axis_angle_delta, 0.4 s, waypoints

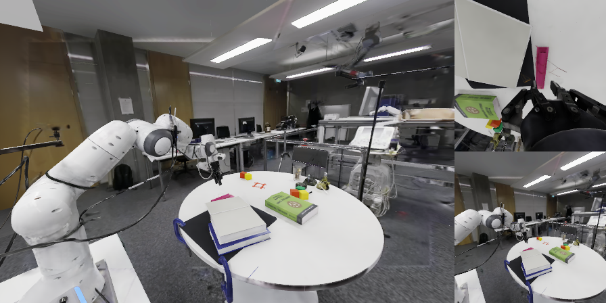R 754 161 136, 13 -9 -99, 14 99 -7, 40. Camera 72 -663 587, 67 71 -21, 72 -69 -5

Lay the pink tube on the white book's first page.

position: 1.5 -0.2 -1.8; rotation: 0.73 -0.13 0.67 5.1; gripper: 4.0
